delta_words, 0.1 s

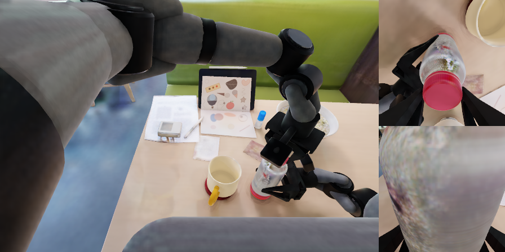R 212 492 263, -99 10 0, 0 1 100, 61. L 225 377 269, 1 100 -2, -71 2 70, 41. Base. Camera 565, 0 72 70, 100 0 0

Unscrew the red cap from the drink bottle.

R left 1 up 3 away 2 tipleft 1 close 40 L up 1 away 2 tipaway 1 close 41 B500500500
